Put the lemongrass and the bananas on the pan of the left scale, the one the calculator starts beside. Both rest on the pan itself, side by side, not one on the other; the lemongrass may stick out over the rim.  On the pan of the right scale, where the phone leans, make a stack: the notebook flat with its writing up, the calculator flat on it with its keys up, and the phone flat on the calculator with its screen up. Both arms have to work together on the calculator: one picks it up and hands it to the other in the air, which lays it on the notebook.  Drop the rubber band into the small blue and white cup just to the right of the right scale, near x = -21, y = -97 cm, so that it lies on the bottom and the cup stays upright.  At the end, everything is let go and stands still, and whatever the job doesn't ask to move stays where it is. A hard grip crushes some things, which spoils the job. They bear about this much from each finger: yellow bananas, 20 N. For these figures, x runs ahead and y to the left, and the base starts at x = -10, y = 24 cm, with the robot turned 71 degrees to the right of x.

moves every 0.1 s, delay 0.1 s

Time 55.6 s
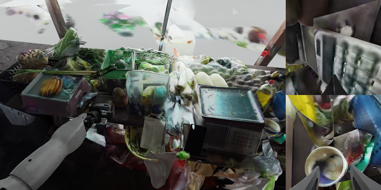C546 R673648344527562573594500465044e649611197 L431685393507557582497582443004e394630247 E510547

L488499471509500500508
L490499470510501500500
L492494480509501500500
L491489479511501500509
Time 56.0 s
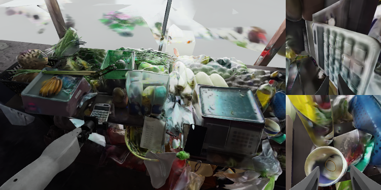C546 R673648345527562574594500465044e649611197 L428688379509547588497588453012e389629235 E510547

L491489485509500500509
L490489477512501500505
L492494482508501501500
L492499479512500500509
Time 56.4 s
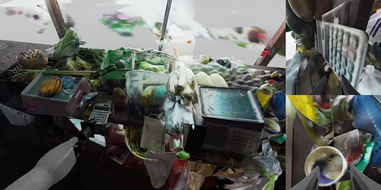C546 R673648345527562573594500465044e649611197 L427686372511535593497594465020e388629226 E510547

L492501478517501499509
L493511483522500498518
L492528488522499498514
L495528494517498498514
